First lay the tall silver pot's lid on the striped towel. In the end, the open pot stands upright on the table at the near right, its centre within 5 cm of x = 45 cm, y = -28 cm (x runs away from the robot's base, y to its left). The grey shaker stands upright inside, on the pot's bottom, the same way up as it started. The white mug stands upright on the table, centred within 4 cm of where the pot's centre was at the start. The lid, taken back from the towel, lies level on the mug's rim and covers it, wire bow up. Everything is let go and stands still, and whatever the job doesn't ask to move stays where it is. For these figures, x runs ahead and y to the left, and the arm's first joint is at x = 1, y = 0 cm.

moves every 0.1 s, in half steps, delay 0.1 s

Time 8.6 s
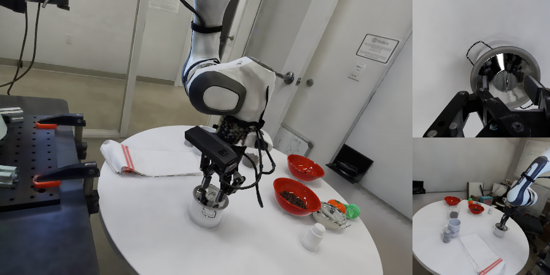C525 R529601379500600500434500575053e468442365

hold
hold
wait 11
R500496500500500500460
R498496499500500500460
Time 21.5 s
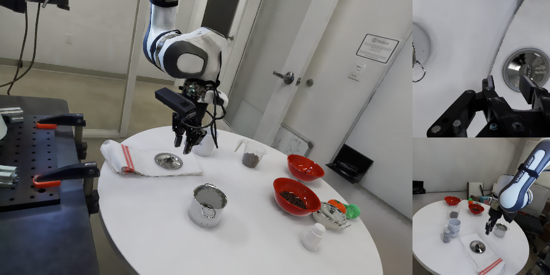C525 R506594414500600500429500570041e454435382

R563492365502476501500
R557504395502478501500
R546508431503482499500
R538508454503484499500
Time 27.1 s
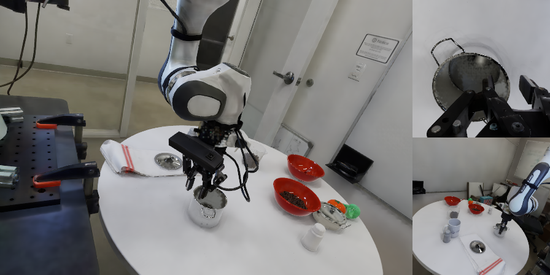C525 R520608385500600500419500558041e470445366

hold
hold
hold
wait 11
R498498499500500500460
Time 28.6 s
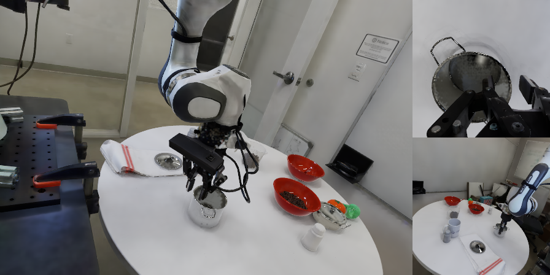C525 R520609386500600500419500558041e471446367

R498498499500500500460
R498498499500500500462
R498498499500500500472
R496498499500500500481
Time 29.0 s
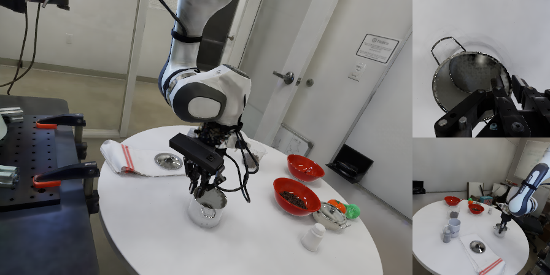C525 R520609386500600500419500558015e471446367

R496498499500500500491
R496500499
hold
hold
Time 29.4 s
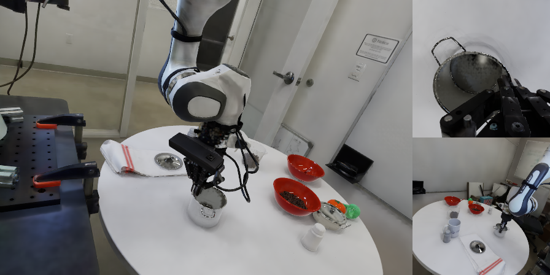C525 R520609385500600500419500558003e470445367

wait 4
R491478497
R479458493
R481438493
R487422495
R492426497
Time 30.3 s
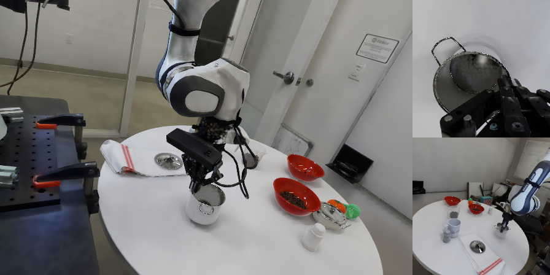C525 R518605385501600500419500558003e468442366

R492438497
R496462499
R499484502
R507506505
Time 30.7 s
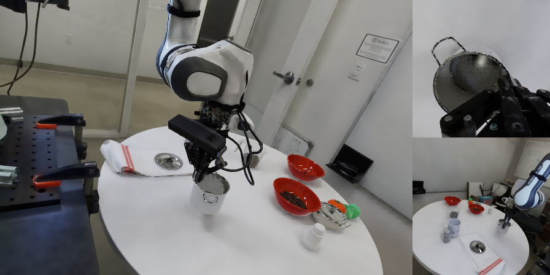C525 R518597385502600500419501558003e463436364

R514520507
R514520507
R514518507
R514516507
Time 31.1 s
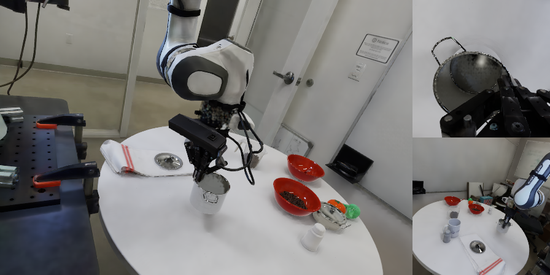C525 R518597385502600500419501558003e463436364

R513514507
R513514507
R513514507
R511512506
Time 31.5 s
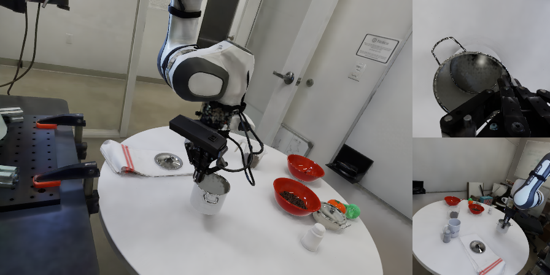C525 R519597385501600500419501558003e464436364

R509510505
R503506503
hold
hold
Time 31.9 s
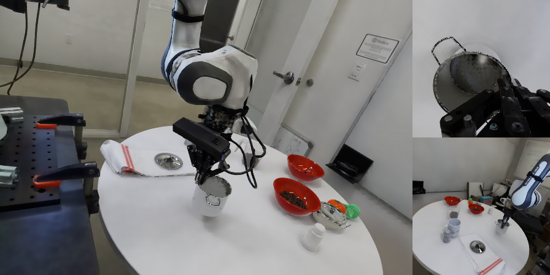C525 R520599385500600499419501558003e465438365

R498496499
R498496499
R499496497
R499496497
R499496497
R499496497
R499496497
R498496499
R498496499
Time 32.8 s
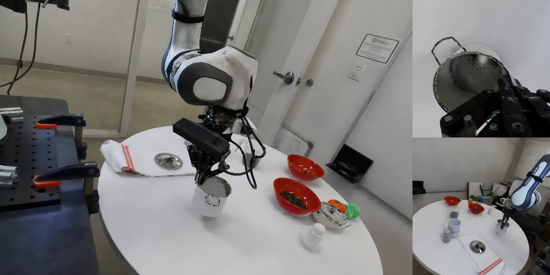C525 R520599385500600500419500558003e465438365

R498496499
R498496499
R498496499
R498496499
R496498499
R496498499
R497498490
R499500485
R507500451
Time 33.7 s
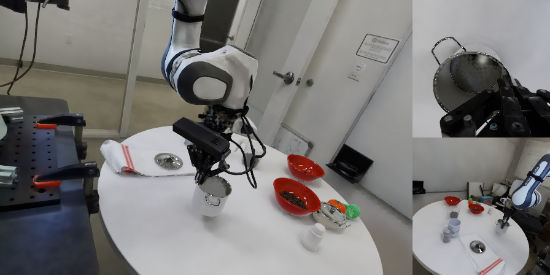C525 R520599385500600500419500558003e465438364

R514500420
R522500380
R527500354
R532514356
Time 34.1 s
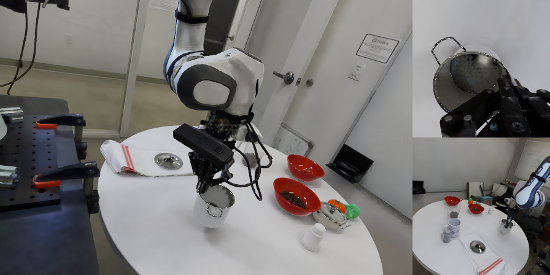C525 R522599373500600499420500560003e467438358

R535530368503494499498
R529542400503494499498
R528554427503494499498
R526558458503494499498
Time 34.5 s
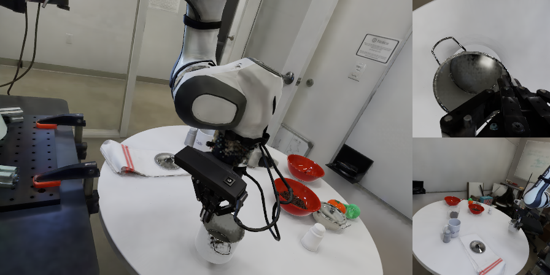C525 R524600352499600499420500560003e469438346

R525558479503492499498
R523552495501492496498
R523548502501494496498
R518538502502494494498
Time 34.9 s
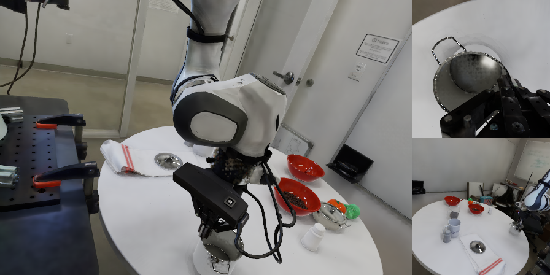C525 R525605347497600500420498560003e471442343

R512530502502494494498
R513524500502494494498
R513520500500494494498
R513518500500496494498
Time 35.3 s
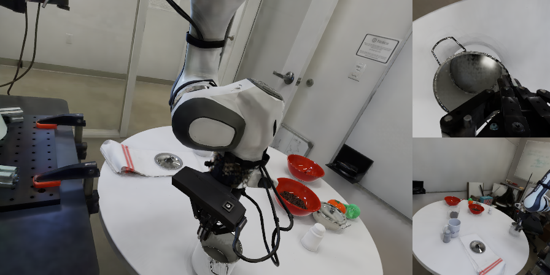C525 R525606347498600500420498560003e472444343

R513518500499496496498
R511520500501496496537
R511520500501496496537
R511518500501496496535
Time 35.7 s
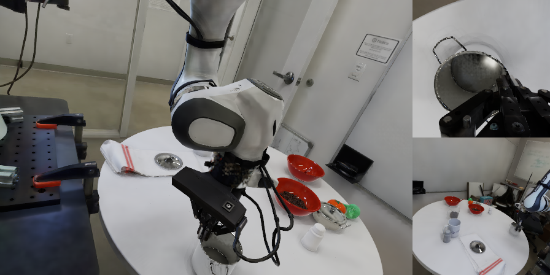C525 R525607348498600500419499559010e473444343

R509516499501496498526
R508512496501498498517
R508506496500500500508
R503502497
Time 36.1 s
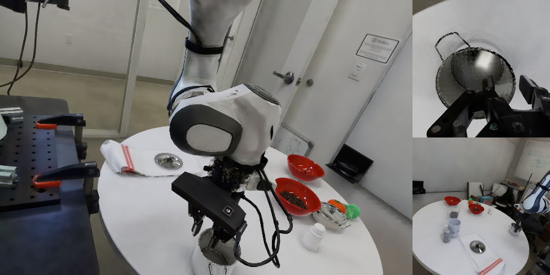C525 R526609348500600500418500558041e474446343

R501498498
R499496497
R498496499
R496496499
R496496499
R496496501
R496496501
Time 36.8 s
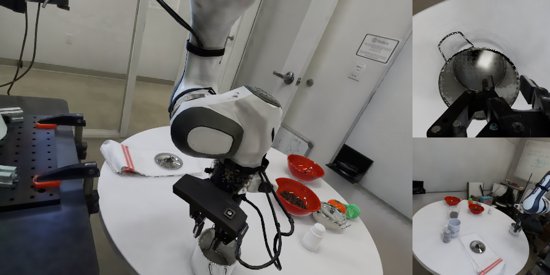C525 R527609347500600500418500558041e474446342

R496496501
R496496501
R496496501
R496496501
R497496501
